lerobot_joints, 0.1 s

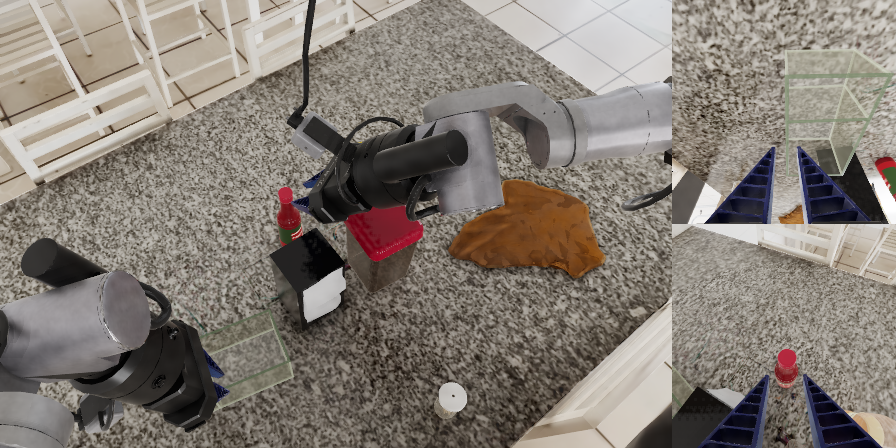R joints -58 -30 62 -87 -21 48 -41, 523 24 163, 66 38 -65, 51 -86 1, 36. L joints -43 60 -48 -83 85 70 -14, 363 250 101, -5 -24 -97, 99 -17 0, 23. Camera 121 230 770, 46 -30 -84, -55 -83 0
{"right_j1.pos": -57.9, "right_j2.pos": -30.1, "right_j3.pos": 62.2, "right_j4.pos": -86.9, "right_j5.pos": -21.2, "right_j6.pos": 48.1, "right_j7.pos": -41.1, "right_grip.pos": 35, "left_j1.pos": -42.8, "left_j2.pos": 60.4, "left_j3.pos": -47.5, "left_j4.pos": -82.7, "left_j5.pos": 85.1, "left_j6.pos": 69.9, "left_j7.pos": -14.0, "left_grip.pos": 22}

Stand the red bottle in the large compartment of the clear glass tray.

{"right_j1.pos": -57.5, "right_j2.pos": -29.5, "right_j3.pos": 61.9, "right_j4.pos": -86.2, "right_j5.pos": -20.4, "right_j6.pos": 47.8, "right_j7.pos": -40.5, "right_grip.pos": 35, "left_j1.pos": -43.0, "left_j2.pos": 61.1, "left_j3.pos": -47.1, "left_j4.pos": -83.6, "left_j5.pos": 85.5, "left_j6.pos": 70.3, "left_j7.pos": -14.3, "left_grip.pos": 23}
